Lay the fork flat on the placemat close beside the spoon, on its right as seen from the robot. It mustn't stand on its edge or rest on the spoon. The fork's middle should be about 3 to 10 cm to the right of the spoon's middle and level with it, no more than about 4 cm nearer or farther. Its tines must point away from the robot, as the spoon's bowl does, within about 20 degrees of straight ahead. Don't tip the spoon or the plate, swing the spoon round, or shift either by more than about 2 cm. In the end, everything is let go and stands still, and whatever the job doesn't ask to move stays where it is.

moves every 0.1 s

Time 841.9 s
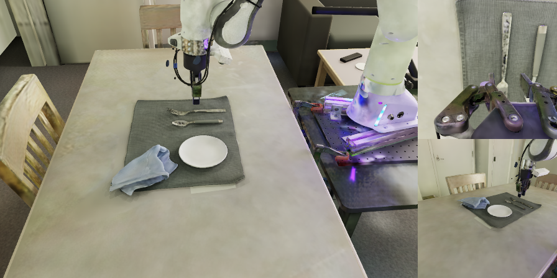C540 R488659495498600501509501400049e579518495

R516441499499498497524
R518453499499498497535
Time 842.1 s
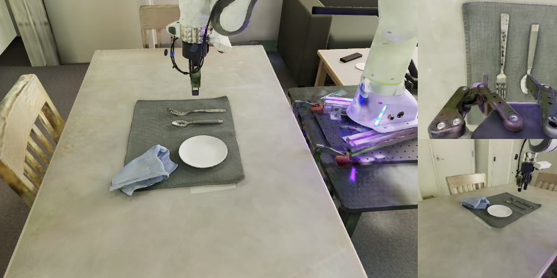C540 R488651495498600501509502400068e583514493

R518463498499498497524
R517478498498498497516
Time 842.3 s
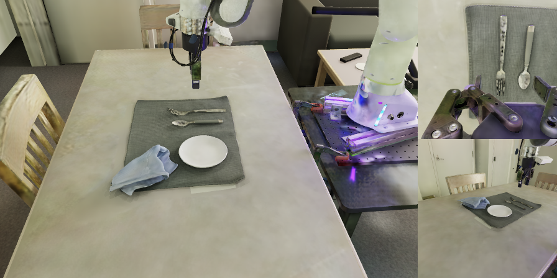C540 R488645495498600502509502400085e586512491

R516488497498498498506
R516495497498498498500
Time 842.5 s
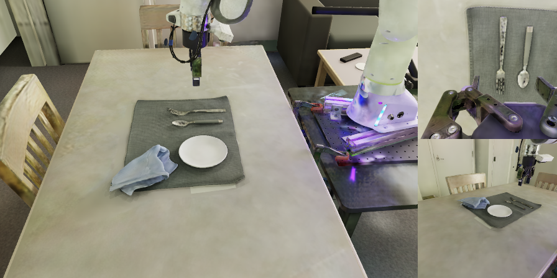C540 R489644495498600502509502400088e587511490

R515497497497498497500
R514497497497498498500
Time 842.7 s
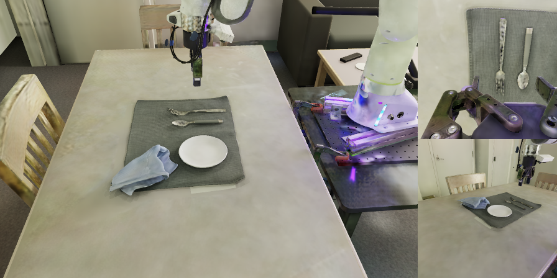C540 R490644495499600502509502400088e588511490

R512496497497498498500
R511496498
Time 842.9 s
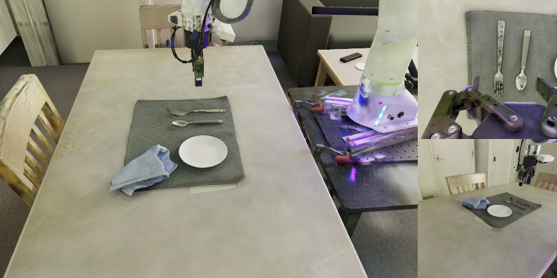C540 R491644495499600500510500401088e588510491

R508496499
R505497499
